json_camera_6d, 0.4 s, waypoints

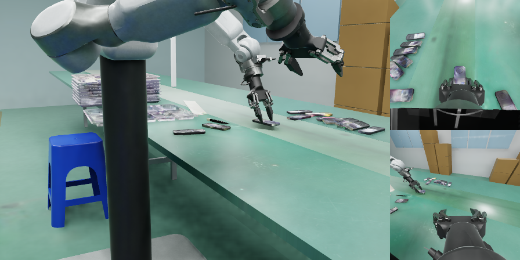R 267 -119 810, 58 43 69, 73 12 -68, 89. L 266 -37 1421, 25 95 -21, -85 12 -51, 47. Camera 300, 0 -98 -22
{"right": {"position": [0.267, -0.119, 0.810], "rotation": [0.378, -0.893, 0.244, 0.725, 0.122, -0.677], "gripper": 0.089}, "left": {"position": [0.266, -0.037, 1.421], "rotation": [0.454, -0.302, -0.838, -0.855, 0.117, -0.505], "gripper": 0.047}}

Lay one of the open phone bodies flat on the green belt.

{"right": {"position": [0.267, -0.119, 0.810], "rotation": [0.378, -0.893, 0.244, 0.725, 0.122, -0.677], "gripper": 0.089}, "left": {"position": [0.265, -0.034, 1.421], "rotation": [0.453, -0.301, -0.839, -0.856, 0.116, -0.504], "gripper": 0.036}}
